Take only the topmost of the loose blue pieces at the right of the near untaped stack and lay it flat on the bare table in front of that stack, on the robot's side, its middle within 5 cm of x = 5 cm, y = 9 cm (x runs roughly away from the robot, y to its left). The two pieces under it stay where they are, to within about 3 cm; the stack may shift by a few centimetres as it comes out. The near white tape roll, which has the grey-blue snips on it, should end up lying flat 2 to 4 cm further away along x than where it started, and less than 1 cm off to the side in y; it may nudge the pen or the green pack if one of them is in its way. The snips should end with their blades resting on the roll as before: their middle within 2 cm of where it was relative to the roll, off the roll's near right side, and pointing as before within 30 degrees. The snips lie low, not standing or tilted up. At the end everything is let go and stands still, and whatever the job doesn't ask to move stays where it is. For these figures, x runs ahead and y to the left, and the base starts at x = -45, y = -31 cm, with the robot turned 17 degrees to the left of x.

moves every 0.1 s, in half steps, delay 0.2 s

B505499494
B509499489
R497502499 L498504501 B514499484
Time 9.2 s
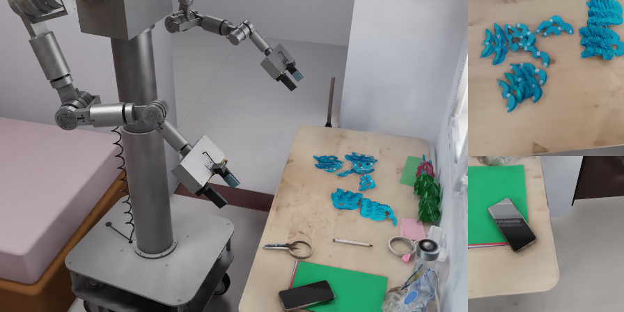C534 R496718523568568471462499408083e387679563 L564730710567568471461499408081e460682760 E500563

B517498481
B518498480
B518497480
B518497480
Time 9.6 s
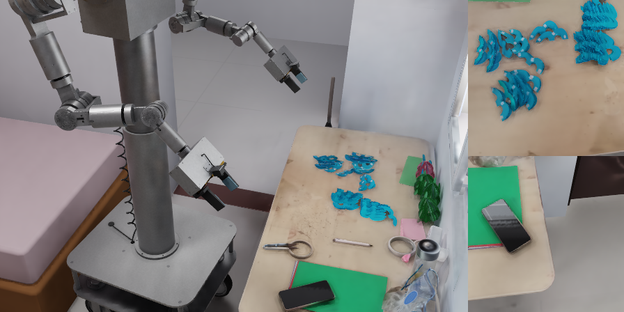C534 R495718520567568469459499409083e387679563 L568730705566568469459499409081e464682758 E500563

B518497480
B518497480
B518497480
B518497480
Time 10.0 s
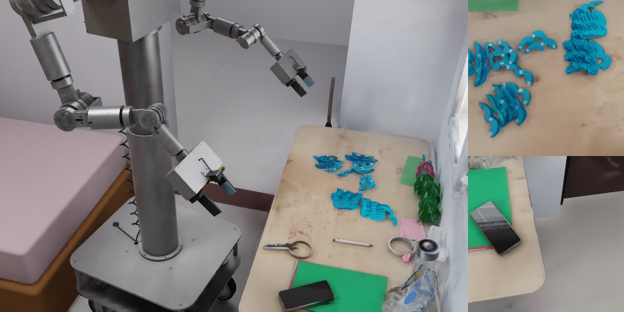C534 R493718514565568467456499410083e387679562 L573730696565568467455499411081e472682754 E500563

B517497480
B517497479
B517498480
B518498479
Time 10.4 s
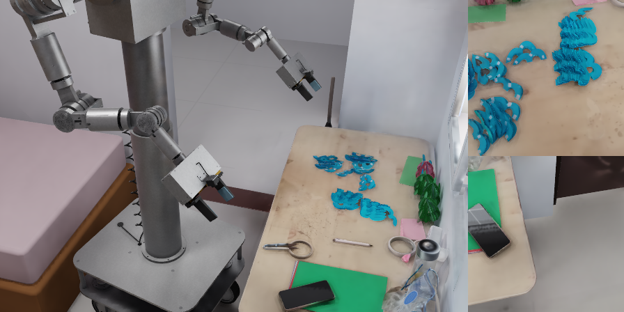C534 R491718509564568464452499412083e387679560 L578730688564568464452499412081e479682749 E500563

B518498480
B518497479
B518497480
B518497480
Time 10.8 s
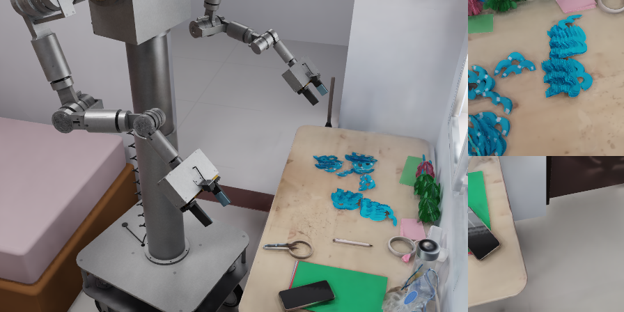C534 R488718504563568462449499414083e387679560 L583730679562568462448499414081e486682744 E500563

B518497479
B518497480
B518497480
B518497480
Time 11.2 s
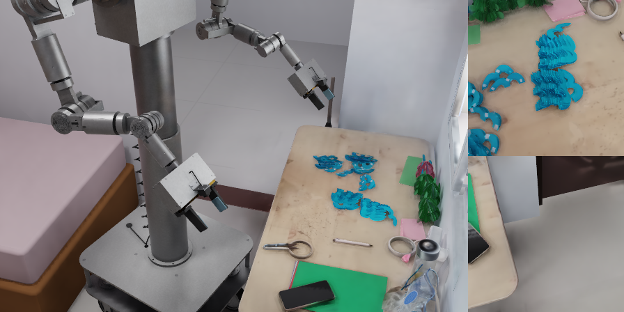C534 R486718499561568459446499416083e386679558 L587730670561568459445499417081e493682739 E500563

B518498480
B518498479
B518498479
B518497479
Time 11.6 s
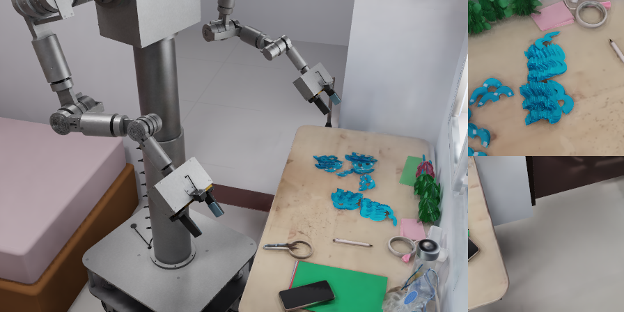C534 R483718494559568457442499418083e386679557 L591730661559568457442499419081e500682734 E500563

B518497480
B518497480
B518497480
B518498480
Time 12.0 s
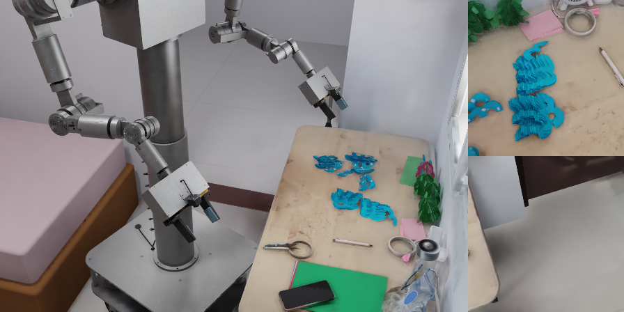C534 R480718489558568455439499421083e385679556 L594730651557568455438499421081e506682728 E500563

B518498479
B518498479
B518497479
B518497480
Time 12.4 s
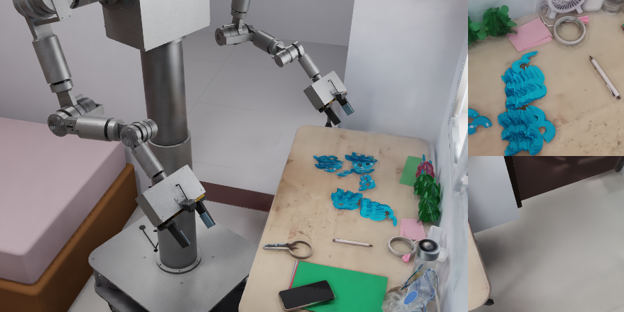C534 R477718484556568452436499423083e385679555 L598730642555568452435499424081e512682722 E500563

B518497480
B518497480
B518498480
B518498480
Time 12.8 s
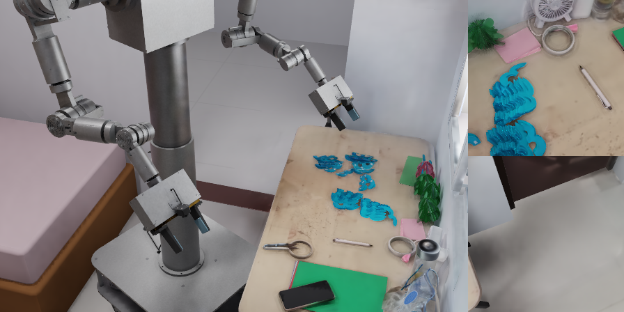C534 R473718479554568450433499426083e384679554 L600730632553568450432499426081e519682716 E500563

B518498479
B518498479
B518497479
B518497480
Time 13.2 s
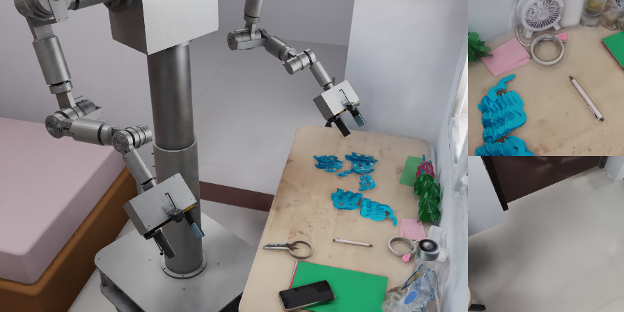C534 R470718475552568448430499429083e384679553 L603730623551568448429499429081e524682709 E500563

B518497480
B518498480
B518498480
B518498480
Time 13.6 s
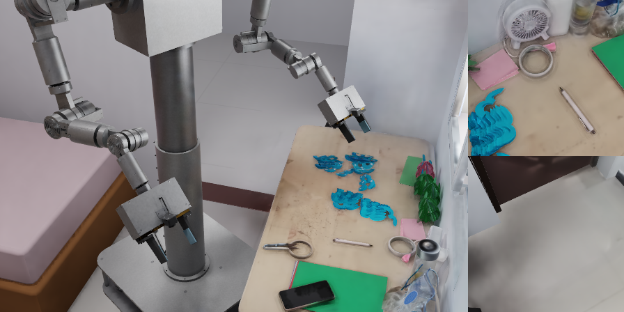C534 R466718470550568446427499431083e383679552 L605730613549568446427499432081e530682702 E500563

B519498479
B519498480
B519498480
B518498480
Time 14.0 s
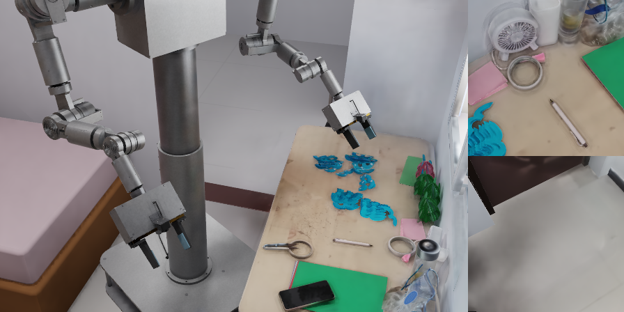C534 R462718466547568444424499435083e383679551 L607730602547568444424499435081e536682695 E500563

B518497480
B518497479
B518497479
B518498479
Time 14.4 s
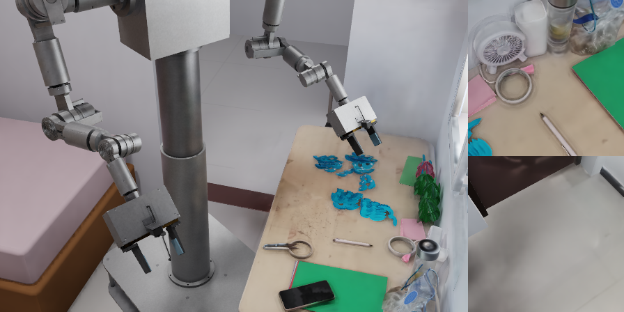C534 R458718462545568442422499437083e382679550 L608730593545568442422499438081e540682688 E500563

B514499485
B509499491
hold
hold
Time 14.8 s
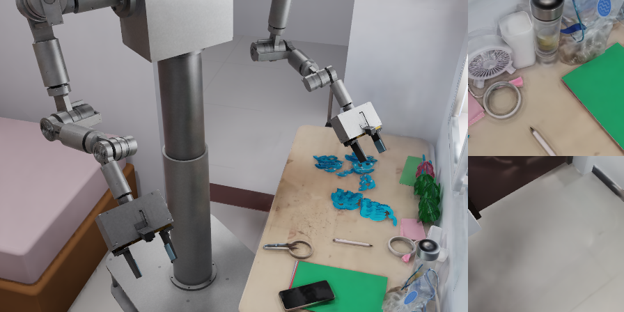C534 R454718458543568441420499441083e381679549 L609730583543568441419499441081e544682682 E500563

hold
hold
L497506500e501500498
L493522500502496504500e497500493
L484546499506492509500e497502483
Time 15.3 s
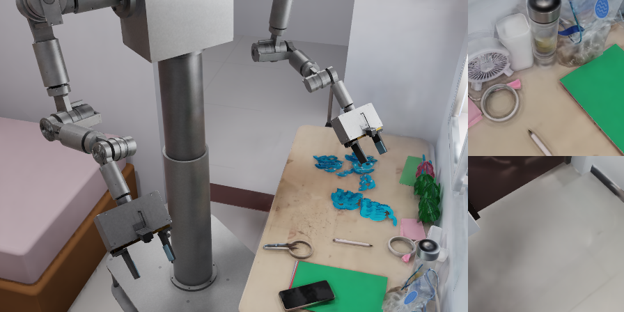C534 R453718458543568440419499441083e381679549 L608731583542568440419499441081e545682680 E500563

L473564496508490513500e496502478
L465578495510490514500e495502472
L456588496511488515500e493500468
L445594498512486514500e491500464
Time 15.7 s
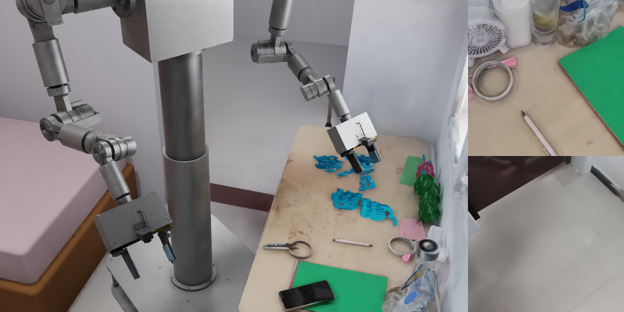C534 R453718458543568440419499441083e381679549 L605742584541574447423497436081e544682677 E500563

L438596498512488514500e490500461
L432596503514488515500e490498459
L428590506514488512500e489496456
L425582506512492511500e489496456
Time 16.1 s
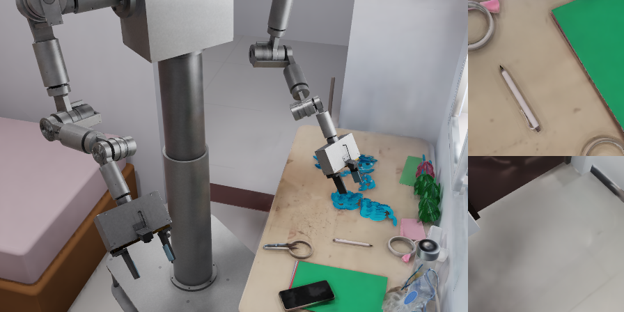C534 R453718458543568440419499441083e381679549 L591765584537584460432495427081e542682669 E500563

L424574511513494509500e491494457
L429566514513494506500e491492457
L434556515510496507500e491492460
L441546515510496507500e492492465
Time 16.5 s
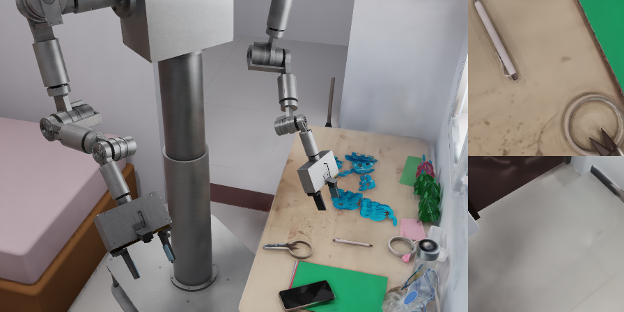C534 R453718458543568440419499441083e381679549 L576782587533590470437498422081e540681660 E500563

L450538516509498504500e493492468
L460528511506500502500e493494475
L471518509e495496482
L484510506502500501500e497498490
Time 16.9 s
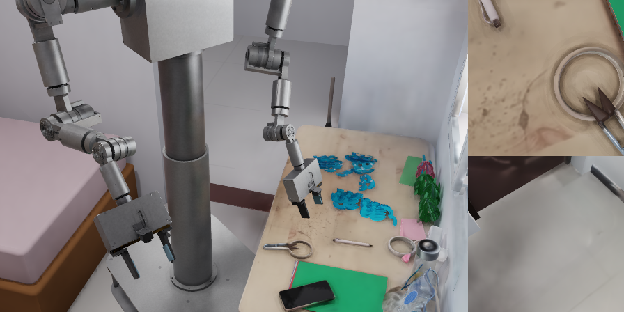C534 R453718458543568440419499441083e381679549 L565791590531592477439501421081e539680654 E500563

L493504503e499498494
hold
hold
hold
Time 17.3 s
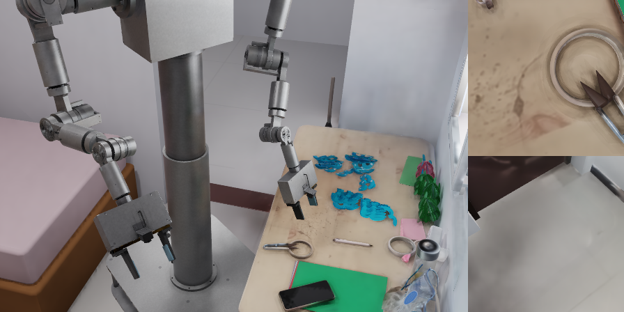C534 R453718458543568440419499441083e381679549 L562792591530593477438501421081e538679652 E500563

hold
L501512498504500505500
L502524497507502507500
L506524492507502507500
L506524492507502507500
L513522492508504506500
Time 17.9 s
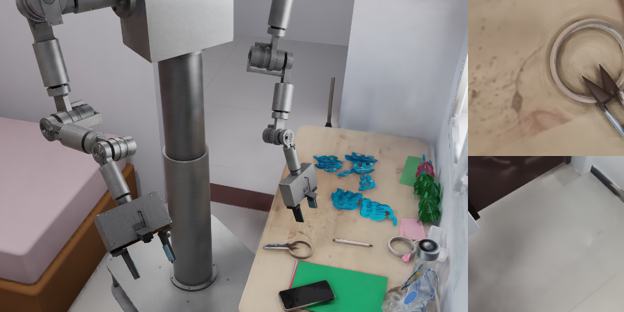C534 R453718458543568440419499441083e381680549 L561796591525595481439500421081e542677643 E500563

L502526494507502507500
L501526496507502507500
L502528494506502509500
R502494501 L505530493506500509500
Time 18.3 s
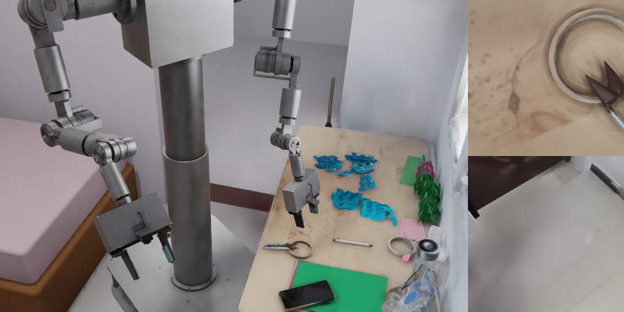C534 R453720459542568441419499441083e381684548 L563800590521597485437502423081e546675632 E500563

R502492501 L505528493507500507500
R499490502 L502524494507502507500
R499488502 L500522493504502508500
R499486502 L497522505504498508500
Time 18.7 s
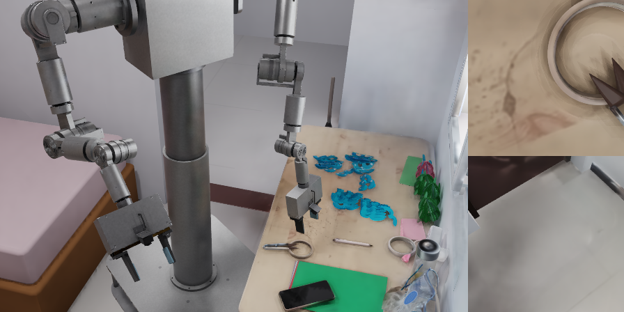C534 R453721458542568440419499441083e382692546 L563805587514599490435501424081e548678625 E500563

R500486500 L501518498504500505500
R499488502 L502516494504500505500
R499490502 L502516497
R500490500 L502516497502500504500e505518496
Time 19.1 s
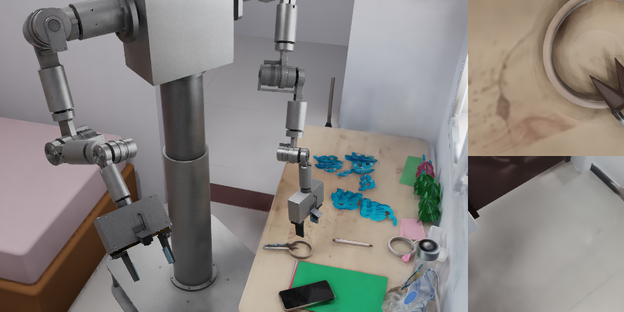C534 R453720458542568441419499441083e383696544 L563809589509599493435501424081e549683626 E500563

R499490502 L498516503504502505500e502530518
R500492500 L503512495
R499490502 L496512502502498504500
R500492500 L500510500
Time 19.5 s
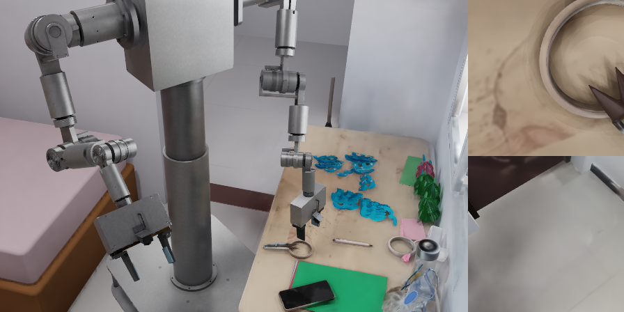C534 R453720458542568441419499441083e383700542 L564811587507600495434501425081e549687626 E500563

R500494500 L502508497502500501500
R499494502 L501508498503502502500
R500494500 L501508498
R500496500 L501508498e504516505
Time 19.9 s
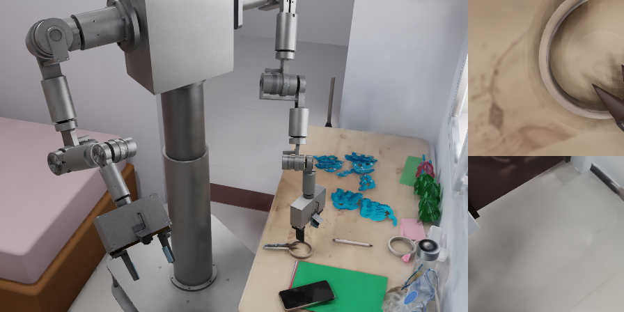C534 R453720458542568441419499441083e384702541 L564814588505600498434501425081e550690627 E500563

R499496502 L500508500500500503500
R500496500 L502508501
L501508498503500502500
L500508500
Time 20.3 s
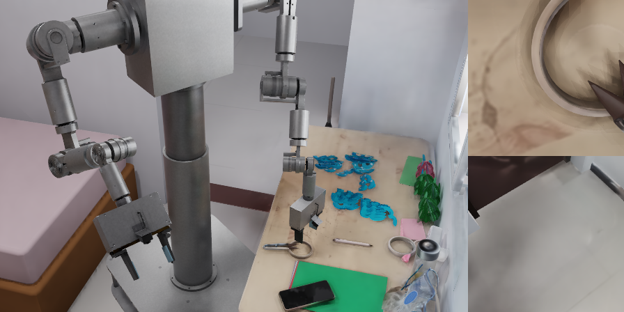C534 R453719458542568441419499441083e385703540 L563815587503600498434500425081e550692627 E500563

L501508498
L501506498502502501500
R500496500 L502508501
L501508498500500503500
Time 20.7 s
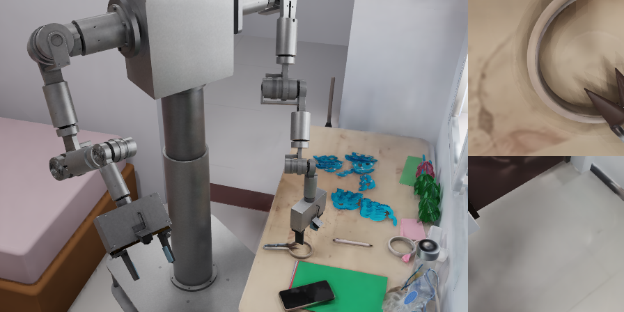C534 R453720458542568441419499441083e385705539 L563816587502600499434500425081e551693626 E500563

L500506500
L501504498
hold
hold
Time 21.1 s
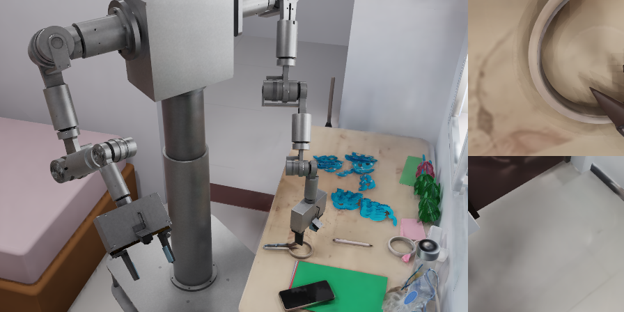C534 R453720458542568441419499441083e386706538 L563817587500600500434500425081e552695626 E500563

hold
hold
hold
hold
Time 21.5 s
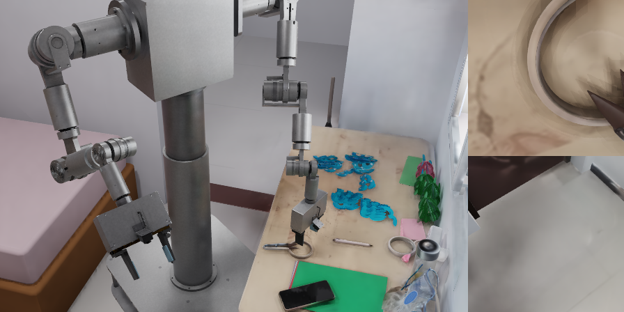C534 R453719458542568441419499441083e386706538 L563817587500600500434500425081e552695626 E500563

L502506504500500500460
L504512505500500500460
L504518505502500501460
L503520502500500500474
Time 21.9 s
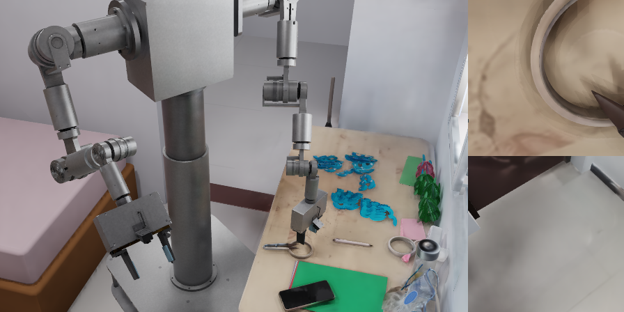C534 R453719458542568441419499441083e386707538 L563817588500600500434500425059e552695627 E500563

L503520502500500500485e504530515
L500518503500500500493e506530516
L499520504
R500496500 L500520503
